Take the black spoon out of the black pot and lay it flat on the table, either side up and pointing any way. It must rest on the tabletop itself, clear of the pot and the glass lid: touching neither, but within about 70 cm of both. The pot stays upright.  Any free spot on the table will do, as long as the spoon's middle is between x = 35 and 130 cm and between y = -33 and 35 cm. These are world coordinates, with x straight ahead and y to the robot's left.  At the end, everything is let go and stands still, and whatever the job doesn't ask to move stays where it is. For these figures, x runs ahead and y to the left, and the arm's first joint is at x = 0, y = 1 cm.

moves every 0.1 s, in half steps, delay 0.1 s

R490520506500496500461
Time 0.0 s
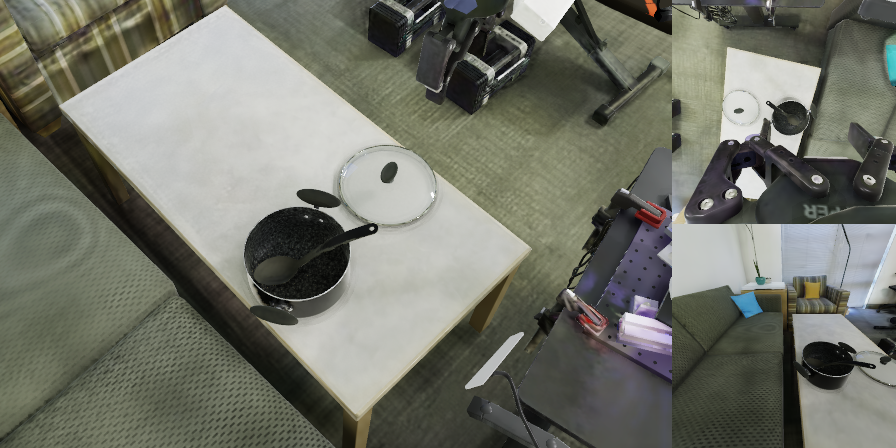C559 R537647387500600497443498418089e653577358

R479542513500492500461
R467566520500488500464
R459584526502484500474
R459584526502484500484
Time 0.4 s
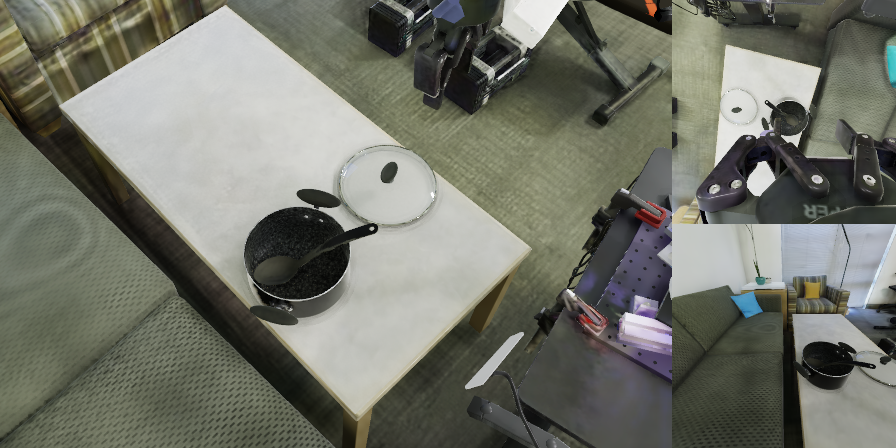C559 R534652389500600496445497416061e650577360

R459586530502482500494
R459584530504482500500
R458586532504482500500
R469566527504486500500
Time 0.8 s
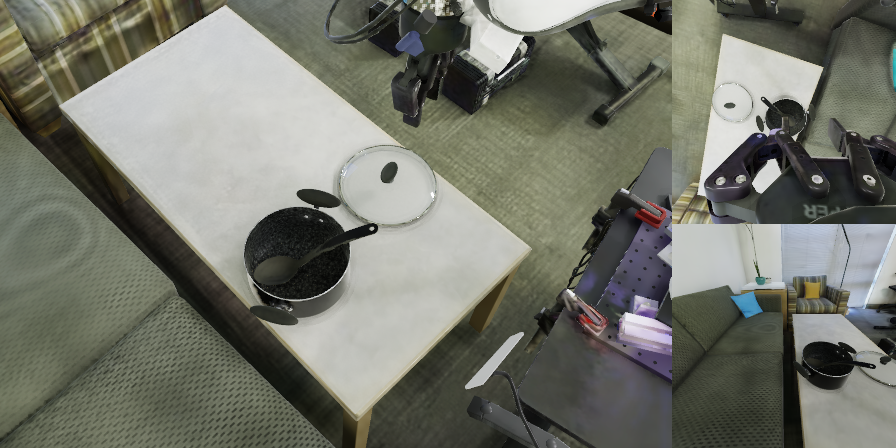C559 R528665392501600496452497413050e643577364

R469566527504484502500
R467568528504484502500
R463578530504482502500
R471564527504486500500
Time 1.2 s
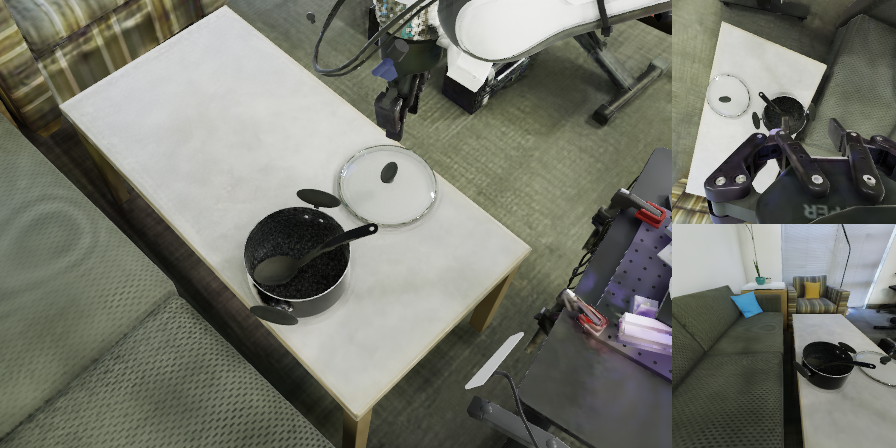C559 R523675394501600497457497410050e636578367

R469570529504484500500
R464572532504484502500
R460578534504482502500
R467564530502486502500
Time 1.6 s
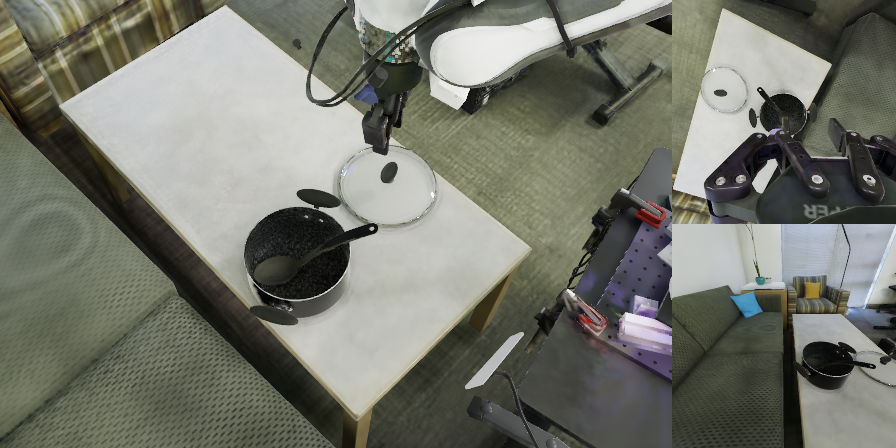C559 R519686397501600497463498407050e629580371

R465566530502484500500
R460568532502484500500
R454574536504482502500
R458562532502486502500
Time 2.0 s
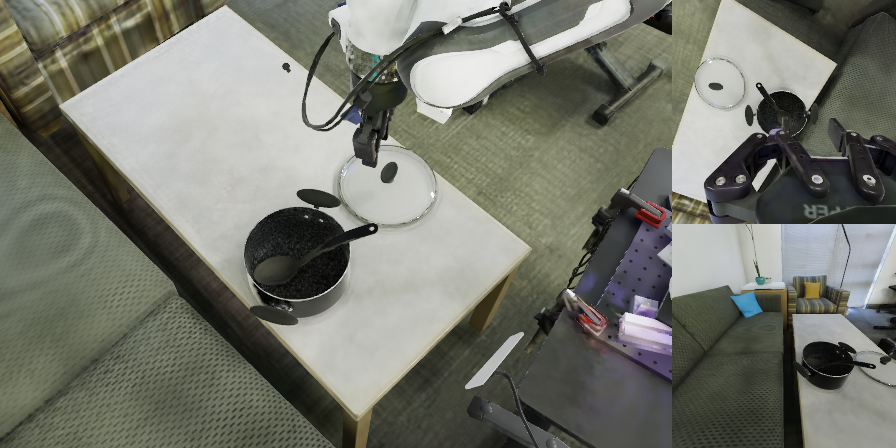C559 R515697400501600497470498405050e622583374

R458566532502484500500
R456570534502484500500
R452578538504482502500
R458564532502486502500
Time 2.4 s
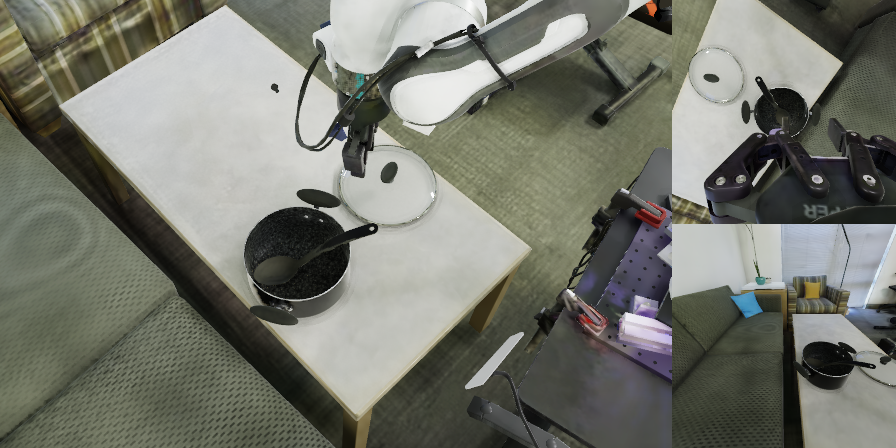C559 R511707402501600498476498403050e614587378

R458570532502484502500
R456572534502484502500
R454580538504482502500
R460566532502486500500
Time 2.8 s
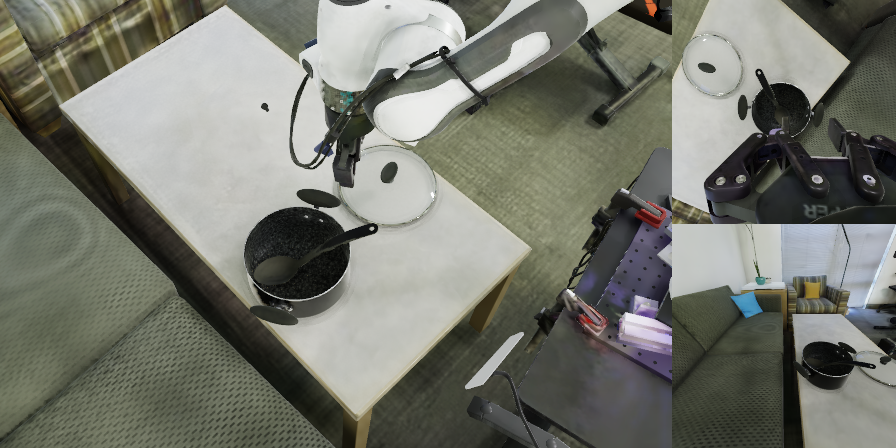C559 R506718405501600498482498402050e606592382

R458570532502484500500
R456574534502484502500
R454582536504482502500
R460568532502486502500
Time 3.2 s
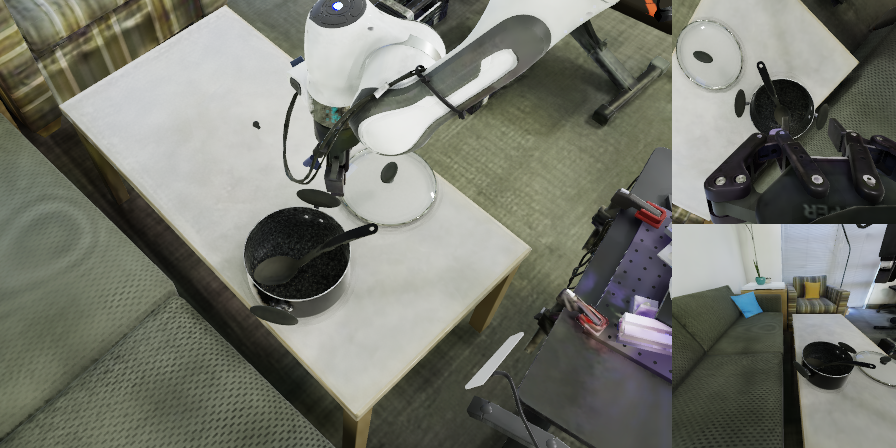C559 R502729408502600498489498401050e599599386

R460574532502484502500
R458576532502484502500
R456584536504482502500
R463570530502486502500
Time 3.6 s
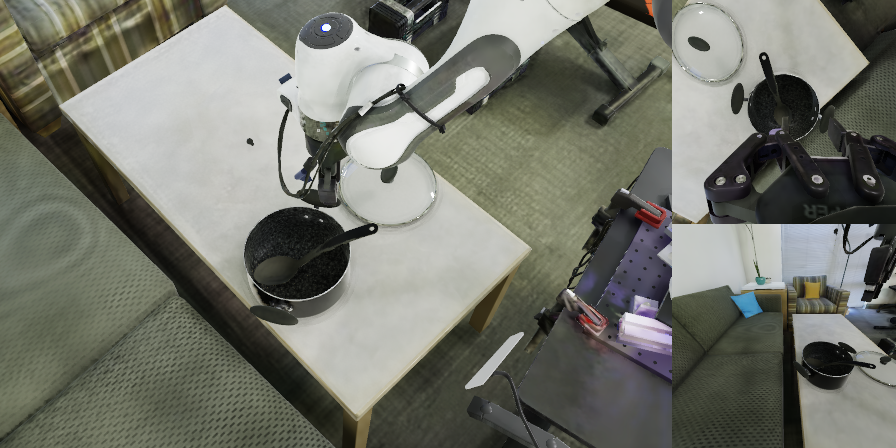C559 R498740411502600498495498400050e593607390

R463576530502484502500
R460578532502484502500
R458586534504482502500
R465572530504486502500
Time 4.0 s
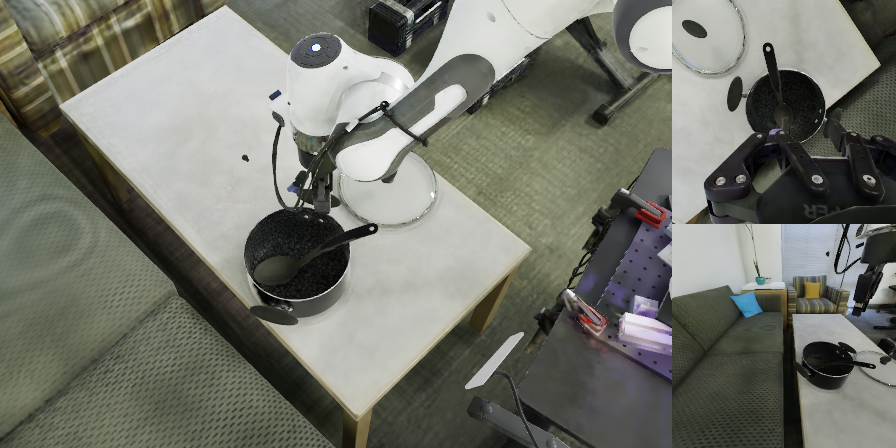C559 R495751413502600498502498400050e588615393

R465578530504484504500
R465582530504484504500
R464590532502482502500
R469574529502484502500
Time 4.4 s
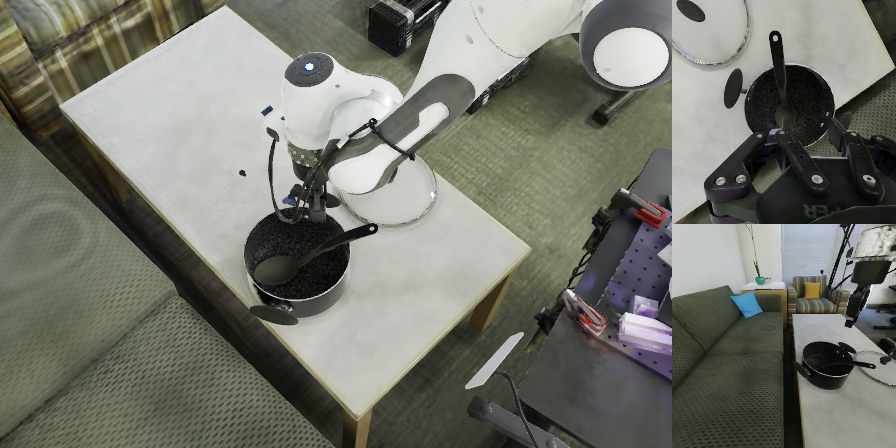C559 R492762416502600498508498400050e583625395

R469580529502484502500
R469584531504484504500
R469592531504482504500
R473578529504486504500
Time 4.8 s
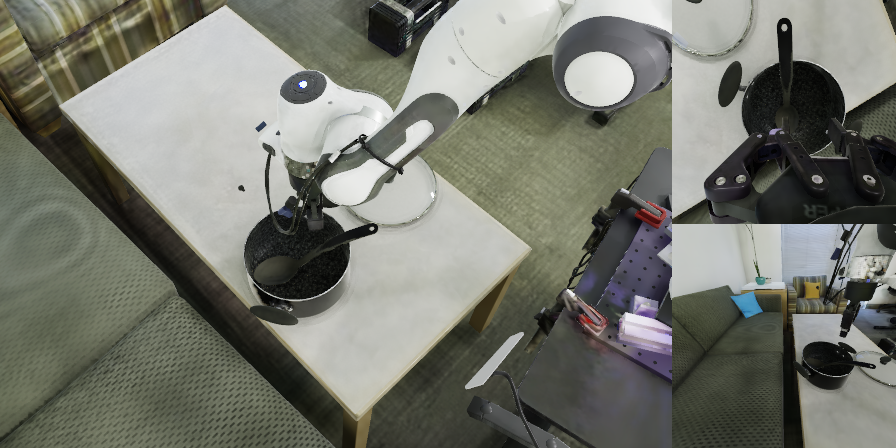C559 R490773418502600498515498401050e580635397

R477576525504488502500
R481568523504492502500
R481562523504492502500
R483554521504494504500
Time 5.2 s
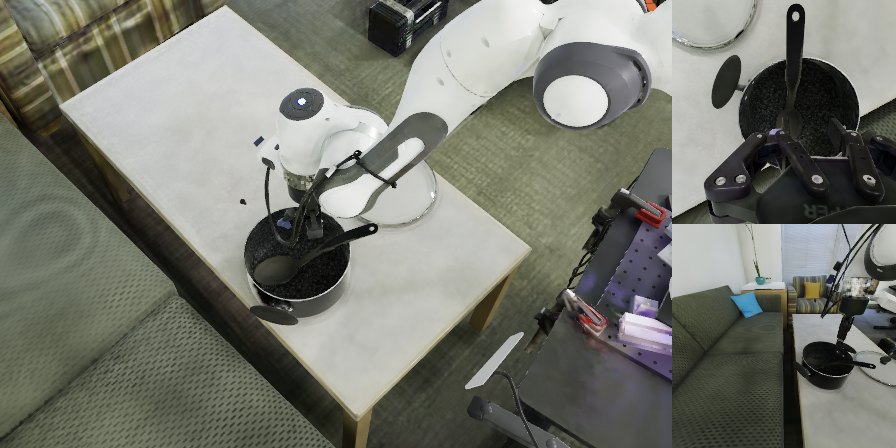C559 R489784419502600498519498402050e578645398

R483546519504494504500
R487538517504494502500
R489532518504494502500
R491528516504496502500
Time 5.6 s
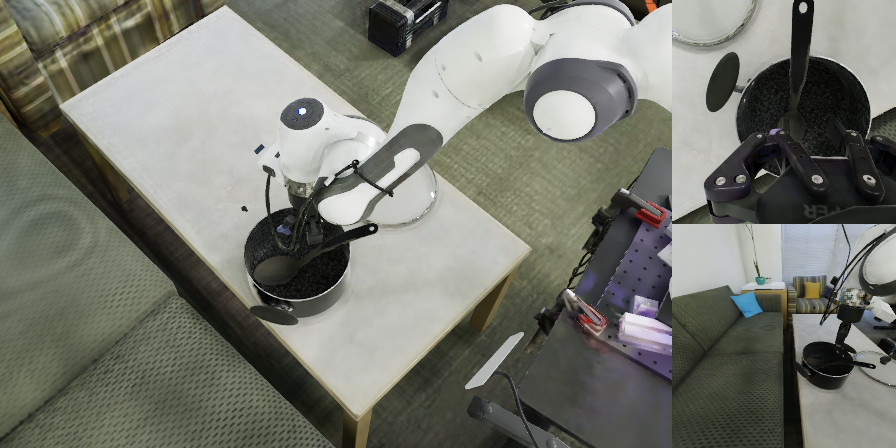C559 R488790420501600498520498402050e577651398

R491526516
R493524514
R493524514504496502500
R493520514504496502500
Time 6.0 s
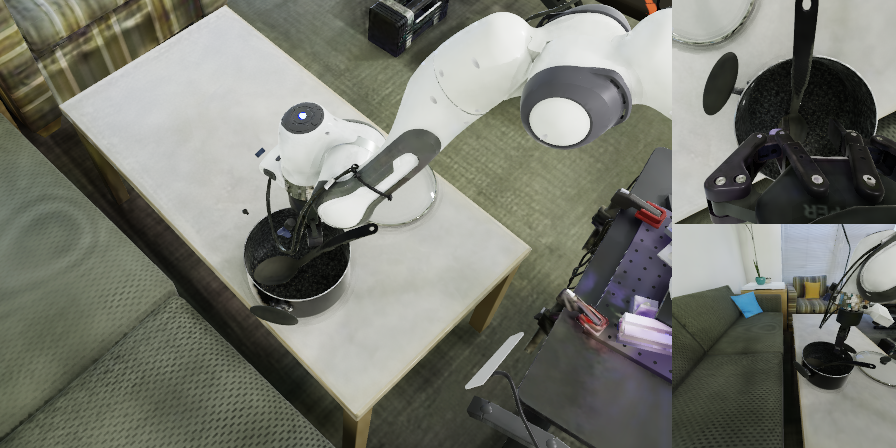C559 R488794421501600498520498402050e577654399

R491514514504496502500
R491508514504496502500
R491506512504496502500
R493504512504496502500
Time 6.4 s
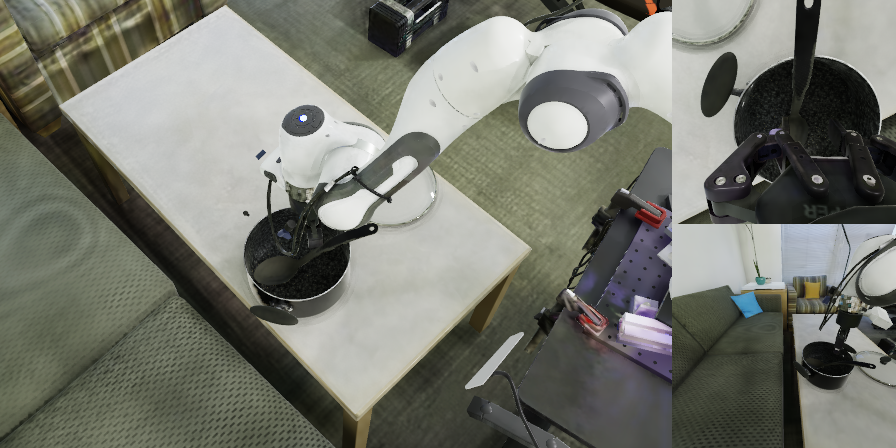C559 R488795421501600498520498402050e577656399

R493504512504496502500
R496504510
R496504506
R498504502
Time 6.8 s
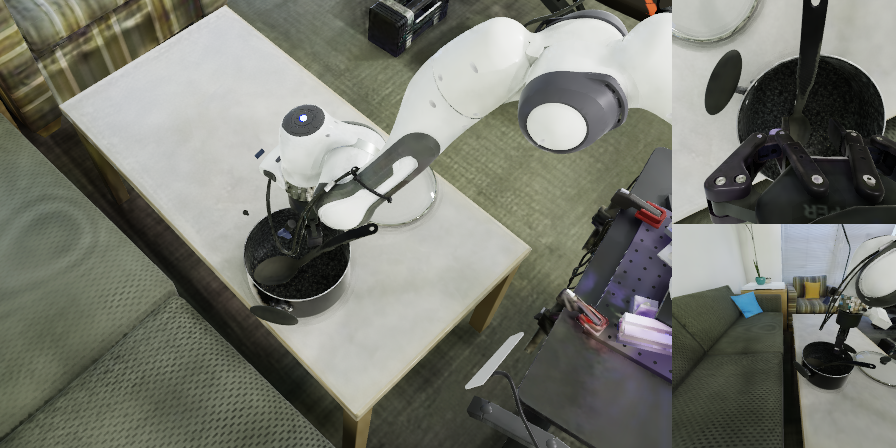C559 R487795422500600499521499402050e577656399

hold
hold
hold
hold
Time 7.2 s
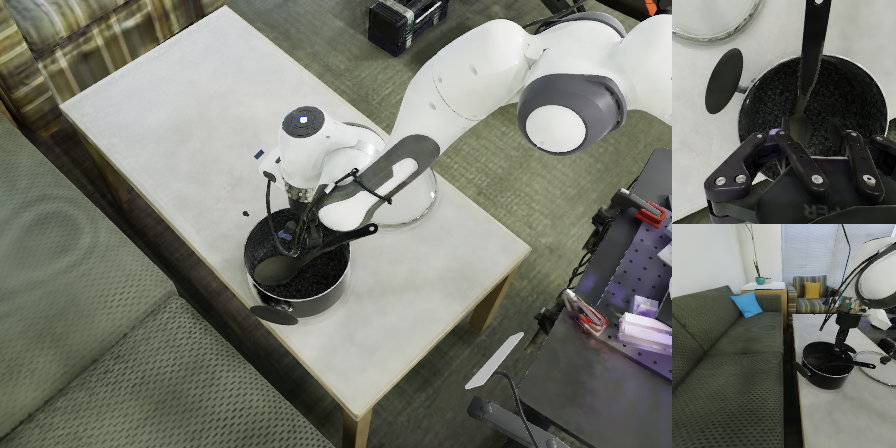C559 R487796422500600500522500402050e577658399

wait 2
R500522500
R500546500
R500574502500502500500
R502596502
R500586504500504500500
R498580504
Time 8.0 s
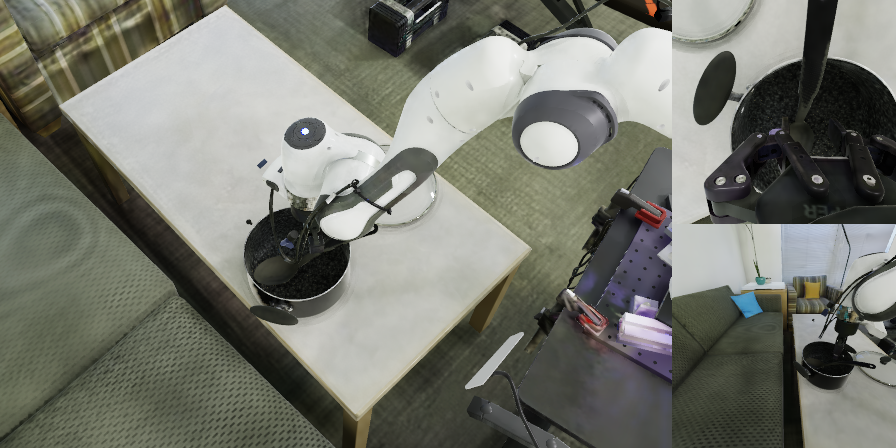C559 R489805422501600500522500402050e577665398

R496572506
R496558506
R498550504
R498534504
